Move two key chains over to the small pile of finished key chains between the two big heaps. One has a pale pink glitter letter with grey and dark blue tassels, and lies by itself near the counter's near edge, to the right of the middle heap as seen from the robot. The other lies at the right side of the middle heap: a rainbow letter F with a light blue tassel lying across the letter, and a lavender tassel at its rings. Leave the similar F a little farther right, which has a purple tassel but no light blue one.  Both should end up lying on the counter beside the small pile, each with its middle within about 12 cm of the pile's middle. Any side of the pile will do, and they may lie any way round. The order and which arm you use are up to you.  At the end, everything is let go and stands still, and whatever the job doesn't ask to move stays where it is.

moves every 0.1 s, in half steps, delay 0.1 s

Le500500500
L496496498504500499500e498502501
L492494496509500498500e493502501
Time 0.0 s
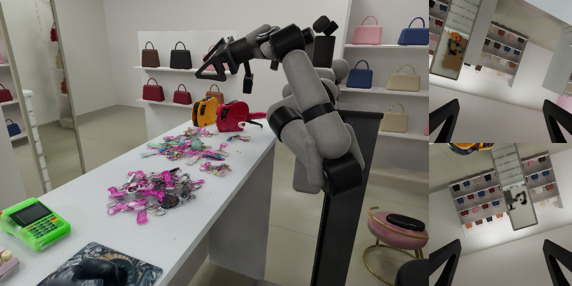C521 R534517561412537529459470414089e629563568 L493519442413538530481531407089e565564380

L488490494512500496500e488502501
L484484492515500496500e486502501
L481480492519500495500e481502502
L477478493522502496500e477504503
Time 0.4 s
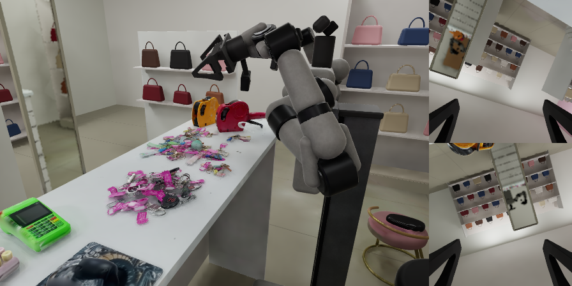C521 R534517561412537529459470414089e629563568 L490518442414538534481538409089e562564380

L473474491525502493500e474504503
L469472489527500492500e471502505
L467470490528502491500e468502505
L465470492530504489500e465502507
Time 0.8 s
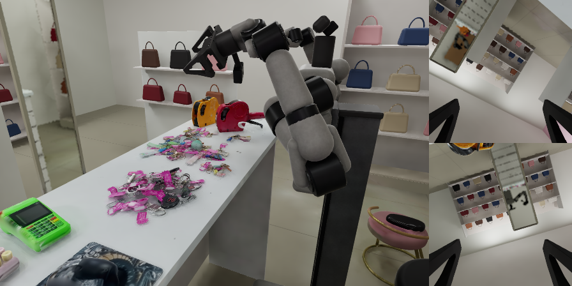C521 R534517561412537529459470414089e629563568 L485514442417538542482553417089e557564381

L462468494531504488500e461500508
L459468497530504487500e459498509
L457470501532504485500e456496509
L455470505532504482500e456494512
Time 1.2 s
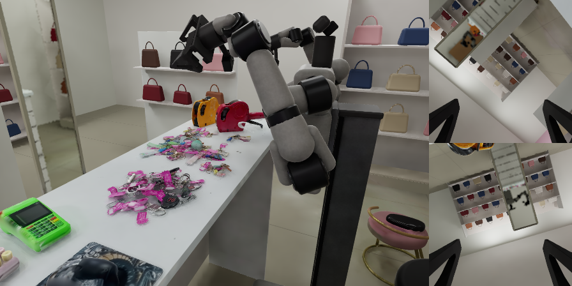C521 R534517561412537529459470414089e629563568 L477509442423536552486570430089e549564382

L456472512531508481500e453492514
L455470517528510481500e450488514
L454472526528510478500e450486517
L456474535527510476500e449482520
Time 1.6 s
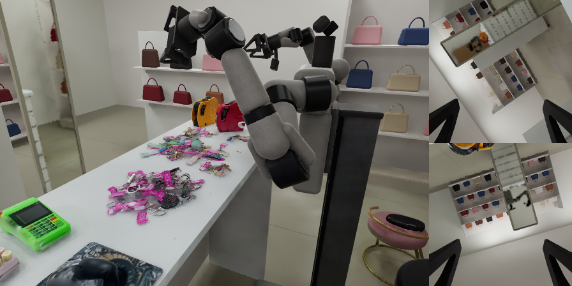C521 R534517561412537529459470414089e629563568 L468505446432536564494584447089e540562384

L459478542524512476500e450480521
L461480551520512474500e449476522
L464484561519514472500e449470525
L472484571515514473500e451466526
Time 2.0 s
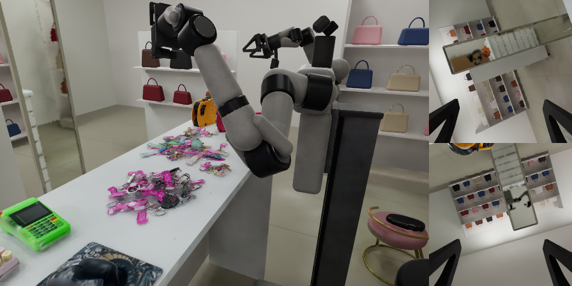C521 R534517561412537529459470414089e629563568 L459502456446537576507591460089e530557388

L478488579511514471500e453462527
L486492585507516469500e455458530
L493496592502516470500e456456532
L501504596498514471500e462454532
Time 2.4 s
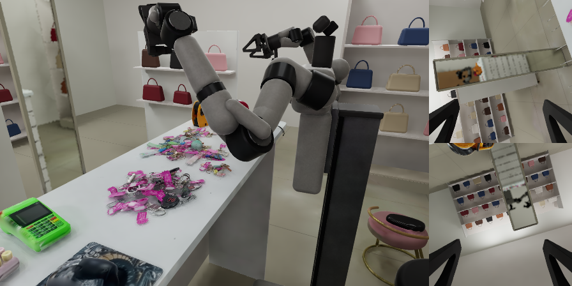C521 R534517561412537529459470414089e629563568 L455503473464543583523590464089e521549394

L511510598493512472500e465450533
L517518596489512473500e470448533
L523526594485512474500e473446534
L529532592482510474500e479446534
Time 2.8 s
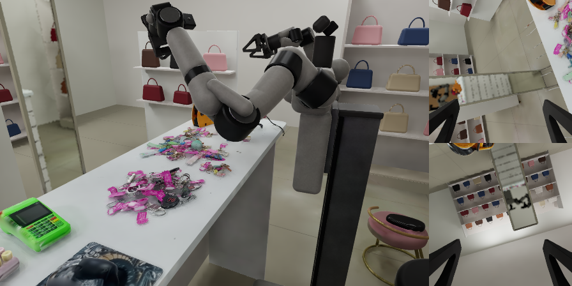C521 R534517561412537529459470414089e629563568 L457508493482554582538581455089e514540400

L536538584479506476500e483444534
L539546576474504480500e488444533
L541554565471504482500e492446532
L540560555470502485500e495446532
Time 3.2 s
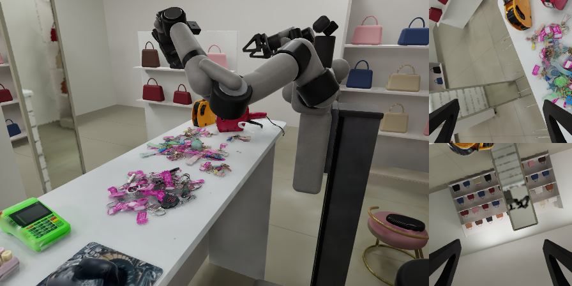C521 R534517561412537529459470414089e629563568 L464519509496569572549564441089e511529406

L539564543469498486500e499446528
L536566533469496489500e502448529
L532564521468496492500e505450529
L527566509467494493500e508452527
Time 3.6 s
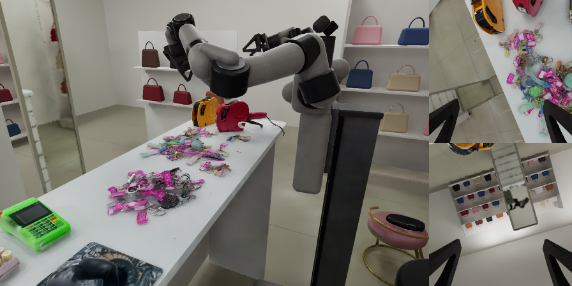C521 R534517561412537529459470414089e629563568 L472534517504584555555544429089e511519412

L523566497466492496500e510454525
L520562490468490498500e512456521
L515558480469490499500e513458520
L509554473470490501500e515462519
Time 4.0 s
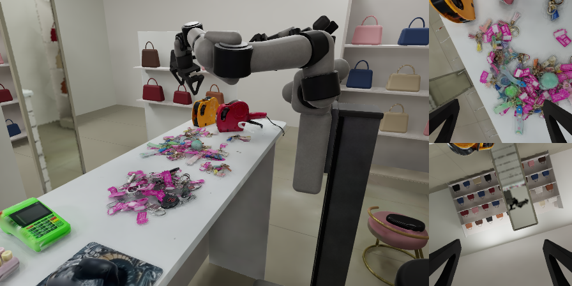C521 R534517561412537529459470414089e629563568 L477549516505594534561524424089e513511416

L505548468471488502500e515466516
L501542466474488503500e514470514
L501536466477490503500e514472514
L497532464478490504500e513476513
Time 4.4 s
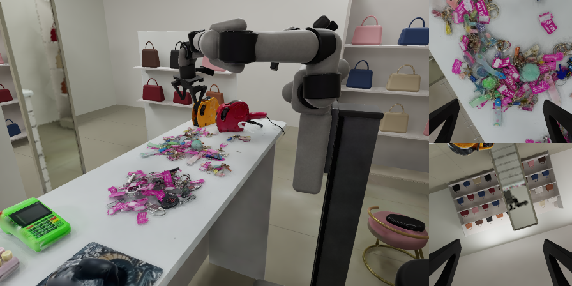C521 R534517561412537529459470414089e629563568 L479559509503599516566510426089e516504419

L497526467481492505500e511480511
L496520472485492504500e510484510
L497514477487492503500e506488508
L496510482491494502500e505490506
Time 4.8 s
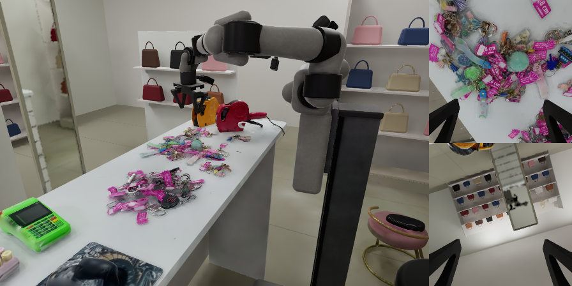C521 R534517561412537529459470414089e629563568 L478564503500600504570503429089e518500420

L498506491494498502500e504494505
L498504497e501498504
hold
hold
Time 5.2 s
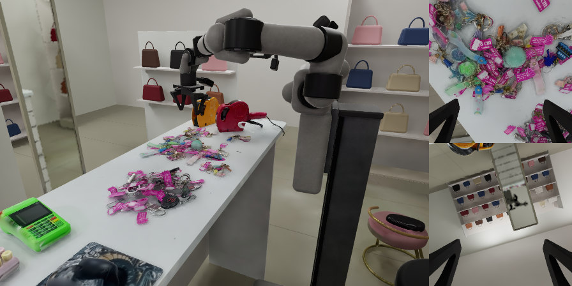C521 R534517561412537529459470414089e629563568 L478565501499600501571501430089e519499421

hold
hold
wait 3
L501512512500486500500
L504524525500472500500
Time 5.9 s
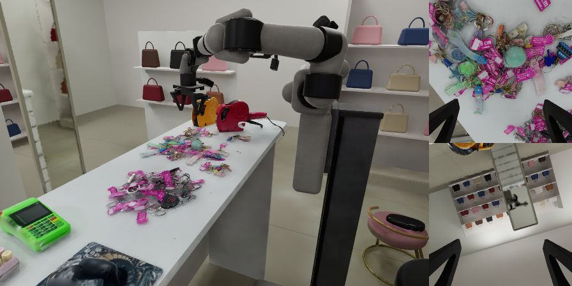C521 R534517561412537529459470414089e629563568 L478566501499600500573501432089e518500422

L511532537500468497492
L515534542502466496492
L515538539500464497491
L515538539500466497495
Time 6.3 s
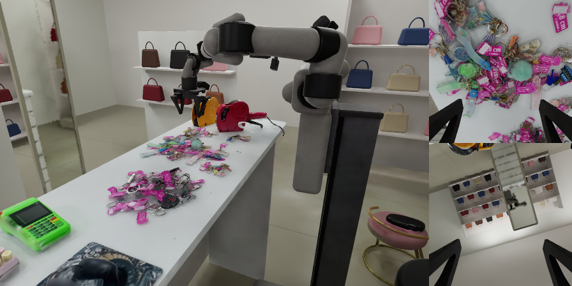C521 R534517561412537529459470414089e629563568 L478570506498600499588501452080e515502430

L515536542502468499492
L513534543503466498495
L515536542502464496493
L515538542502466496495
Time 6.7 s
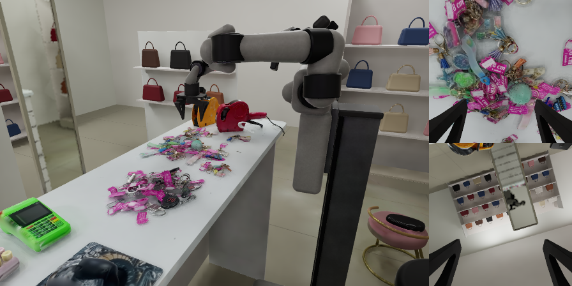C521 R534517561412537529459470414089e629563568 L480577513498600499597502476071e511508440

L517538540502466496492
L517538540502466496495
L517538538502466496493e499528557
L518536536502468496500
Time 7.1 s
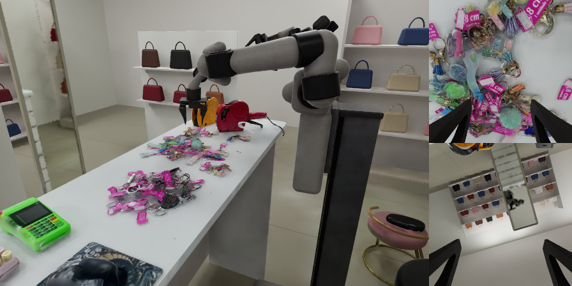C521 R534517561412537529459470414089e629563568 L481583520498600499600502501061e508517450

L508516527502480499500
L506504518502494499500
L507504505
hold
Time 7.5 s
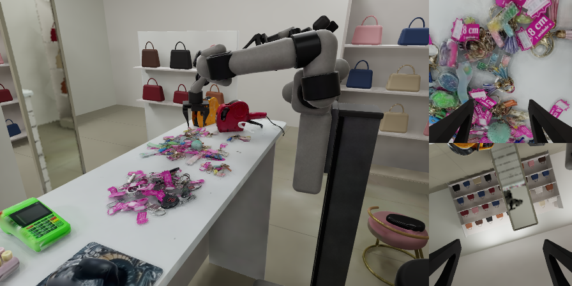C521 R534517561412537529459470414089e629563568 L482586524499600500599501512058e508519456

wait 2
L501516502502498499489
L500530503502496499489
L502540503500496497494
L504538505e505500509
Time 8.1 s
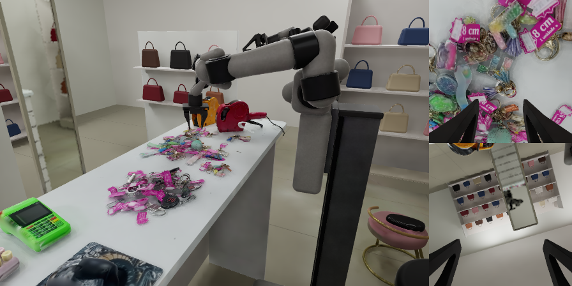C521 R534517561412537529459470414089e629563568 L482590524498600500599502514046e508521456

L504522505e509480508
L497514502
L495508509
L502518506
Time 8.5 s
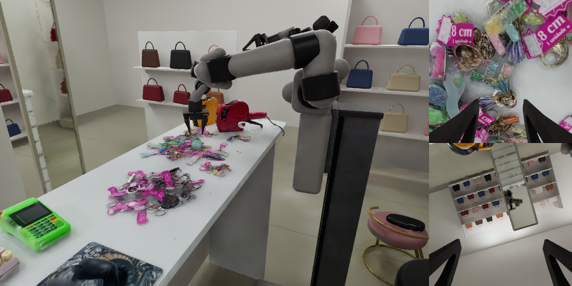C521 R534517561412537529459470414089e629563568 L482595524499600499599501515046e508521458

L504516505e510478510
L504516502e514470512
L495504504
L496502511
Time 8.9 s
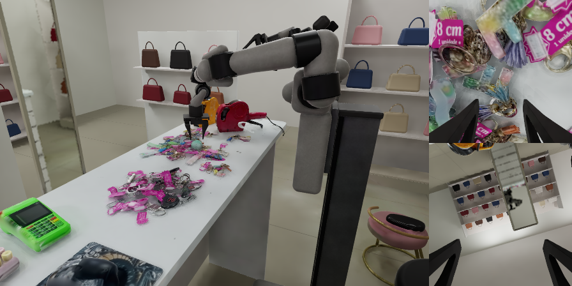C521 R534517561412537529459470414089e629563568 L482599523500600499599500515046e509519459

L502512506
L502514503e509486508
L501512502e509484508
L498498504
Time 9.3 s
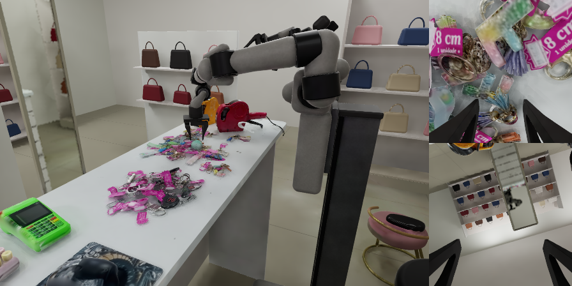C521 R534517561412537529459470414089e629563568 L482601524500600499599500514046e510518460

L499496506
L501498504
L501498504
L501498504
L501498504
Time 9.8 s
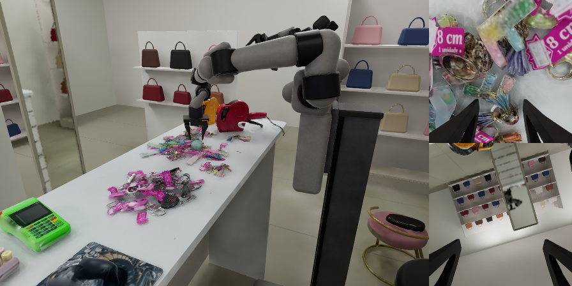C521 R534517561412537529459470414089e629563568 L482601524500600499599501514046e511517461

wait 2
L503502500502490499495
L504504499500480500495
L502506496500476500492
L504512492499480498492e509492511
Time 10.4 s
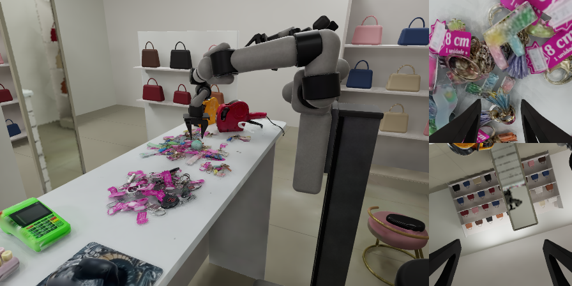C521 R534517561412537529459470414089e629563568 L482600525499600501597501522041e511518461

L503508498499490498492e514480514
L496502498497498502492
L498502501500500500492
L499502498500500500492
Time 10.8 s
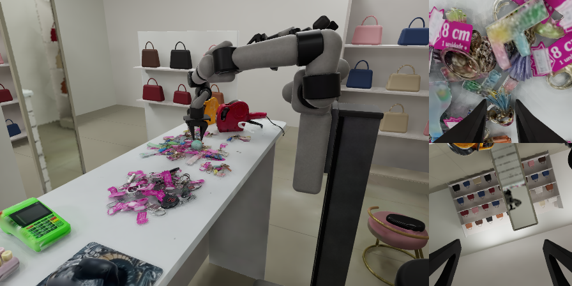C521 R534517561412537529459470414089e629563568 L483601525500600501596500529028e512517463

L498502497498498501492
L498502497498500501492
L498502497500500500492
L499502498500500500492
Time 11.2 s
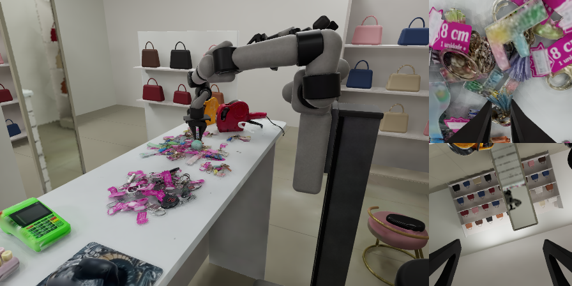C521 R534517561412537529459470414089e629563568 L483601525500600501596500529018e512517463

L502502499500500500493
L502500499500500500495
L502500499500500500495
L503494500500500500506
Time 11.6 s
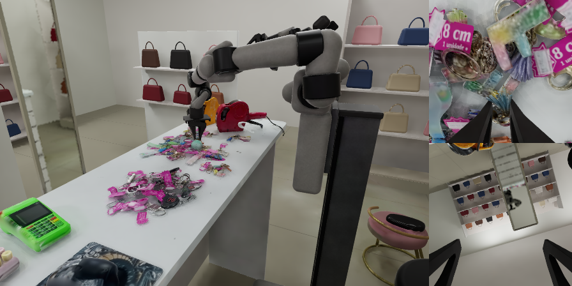C521 R534517561412537529459470414089e629563568 L483602525500600501596500529017e512516463

L503486500
L500462500e517464505
L496444498e521450504
L495426504
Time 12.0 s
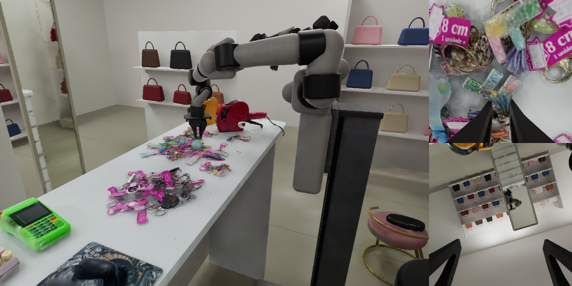C521 R534517561412537529459470414089e629563568 L484598524500600500596500528017e513513463

L495424504
L497450500
L499480498
L502496499
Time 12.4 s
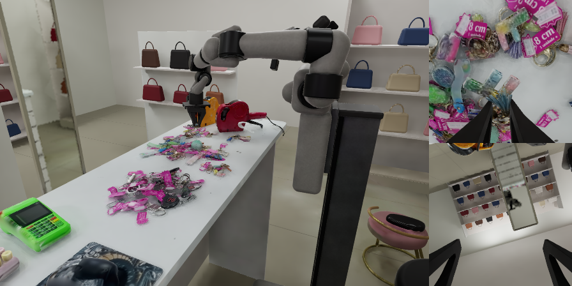C521 R534517561412537529459470414089e629563568 L483587525499600501596501529017e516506463

hold
hold
L507496477499502498500
L514492456500506500500
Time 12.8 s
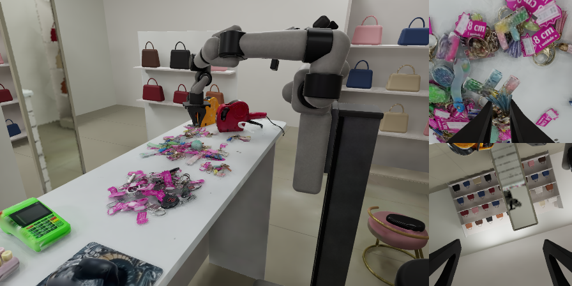C521 R534517561412537529459470414089e629563568 L483587524499600500596501528017e516505461

L519486424500510500500
L520480403501512502500
L519482388501512502500e525444396
L519484386502510503500e535448396
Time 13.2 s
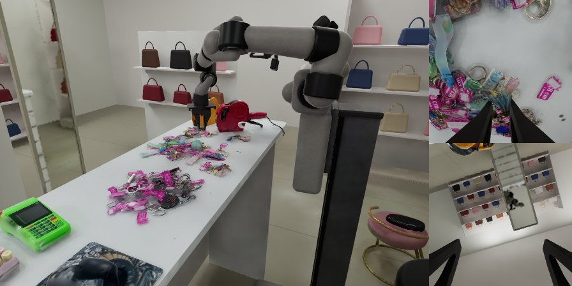C521 R534517561412537529459470414089e629563568 L490586509501600500598499520017e517500447

L523488387501512504500
L525492389502514503500
L527500385501514502500
L527500385501512502500
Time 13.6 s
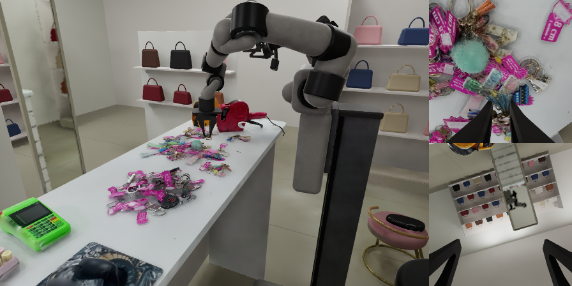C521 R534517561412537529459470414089e629563568 L495585487500600500600500509017e525492427

L529498391501512502500
L529496391501512502500
L527496392501512502500
L527496392504512502500
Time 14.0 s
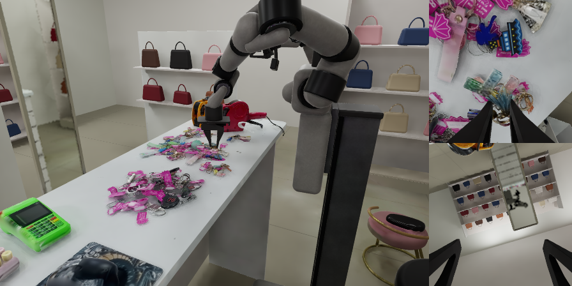C521 R534517561412537529459470414089e629563568 L502587464500600499600500499017e539490408

L528496394504514502500
L527496392502514503500
L522516411504512505500
L517536428504510505500
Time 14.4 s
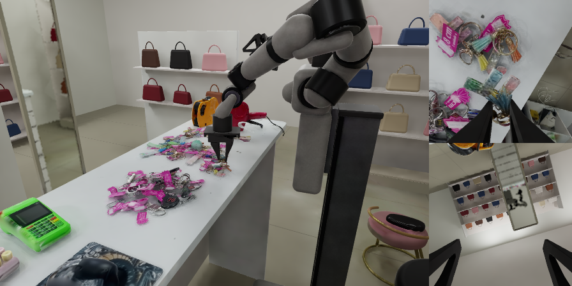C521 R534517561412537529459470414089e629563568 L508588441500600499599500489017e561492393

L512548463501506502500e518536471
L501548489e478524485
L503542500
L513538497
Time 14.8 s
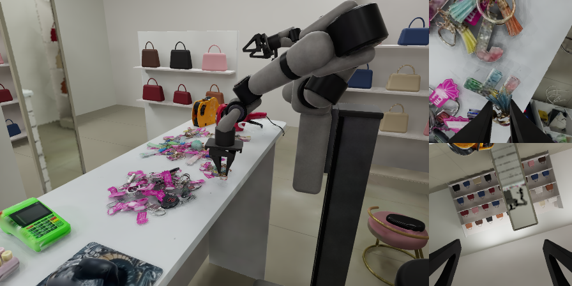C521 R534517561412537529459470414089e629563568 L509596434498600500599502485017e566498387

L500518500
L500514500
L499508498e495508494
L497502500e499508493
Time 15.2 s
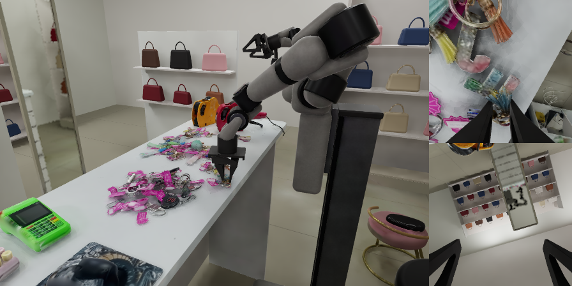C521 R534517561412537529459470414089e629563568 L511601435499600500599501485017e563498388

hold
L506504501
L504502499
hold
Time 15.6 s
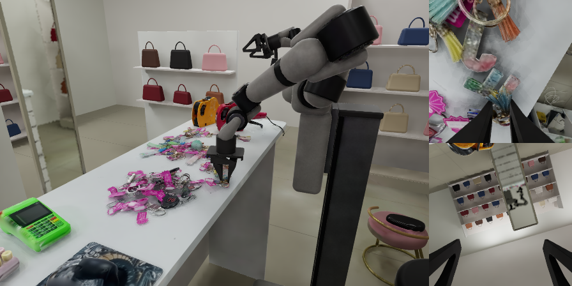C521 R534517561412537529459470414089e629563568 L510600434499600500599501485017e563499387

L500500500500500500517
L500500500500500500517
L500498500500500500512
hold
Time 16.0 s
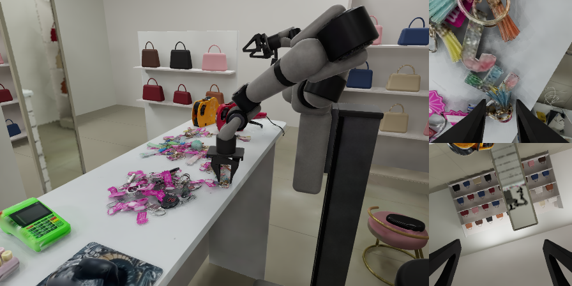C521 R534517561412537529459470414089e629563568 L510601434499600500599501485032e563499387

L500488500
L500480500
L497454502
L495436504
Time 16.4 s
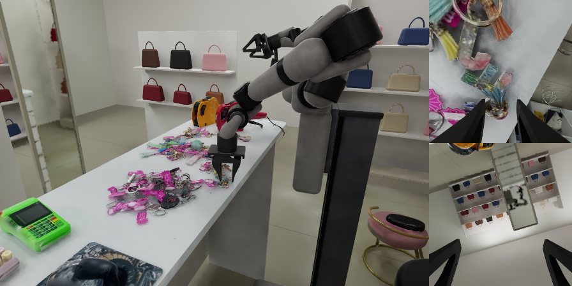C521 R534517561412537529459470414089e629563568 L511598434501600500599499486033e565499386

L498438527501512504500
L501446550501524504500
L512470577500534503506
L516488592500540503506
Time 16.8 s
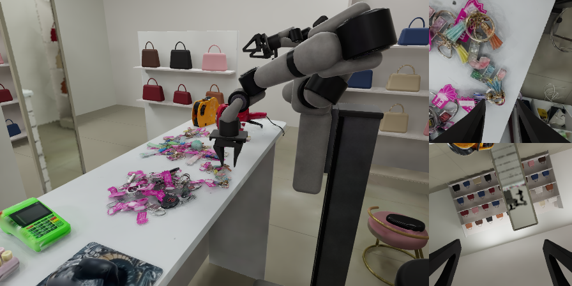C521 R534517561412537529459470414089e629563568 L512588440500600500597500477034e569499386

L523500597501542502506e424478529
L527504596502542499500e418480539
L526506594502540499505
L526504594499540498500
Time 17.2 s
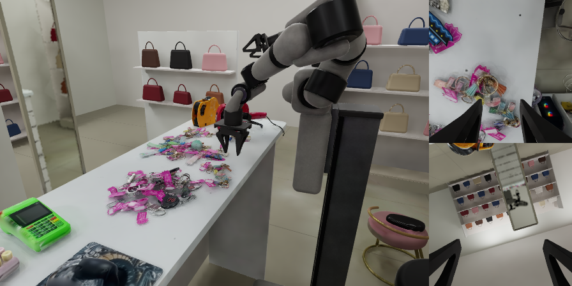C521 R534517561412537529459470414089e629563568 L516587458499600500588501452040e556494393

L528504597499542498505
L529504595500542500500
L527506593500540500505e437478585
L526504594502540499500e446476593
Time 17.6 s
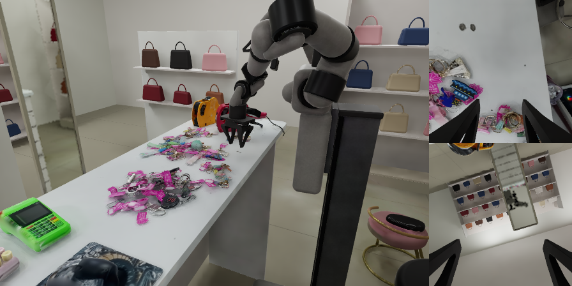C521 R534517561412537529459470414089e629563568 L522588477500600500571500430045e540491405

L518500598501542502505
L519498599501542502500
L524502598500540500505
L527504593500540500500
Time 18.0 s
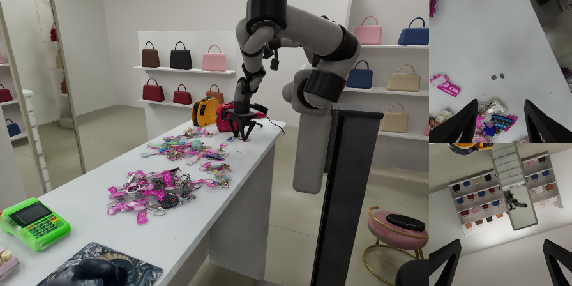C521 R534517561412537529459470414089e629563568 L526588496499600501550501413050e530489422

L526504594500542500505e471504589
L527504593500542500500e478508589
L524502595498540501506
L527502593500540500500
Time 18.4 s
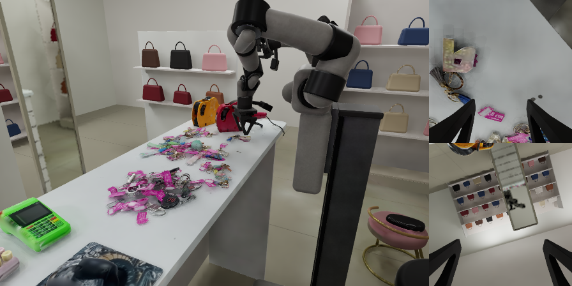C521 R534517561412537529459470414089e629563568 L530588514499600501525501403055e524490438

L524504575499532498500
L520504558499526498500
L510502533500514500500
L506500513
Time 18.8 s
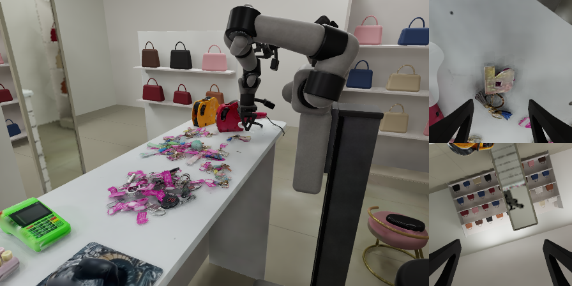C521 R534517561412537529459470414089e629563568 L534589527499600500506500400058e521493449

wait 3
L500508500
L503518498
L505526496
L503530495500502500500
